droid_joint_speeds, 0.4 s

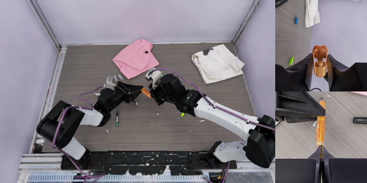R joints 46 77 55 -14 1 0, 270 -26 179, 57 57 -58, 71 -70 1, 0. L joints -31 92 25 58 11 -89, 317 33 155, 73 -67 -15, 12 -9 99, 25. Camera -159 15 966, 49 3 -87, 0 -100 -3

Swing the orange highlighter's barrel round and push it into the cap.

[0.00, 0.00, 0.03, 0.20, 0.00, 0.00, 1.00, -0.09, 0.00, -0.01, -0.02, 0.24, 0.00, 1.00]
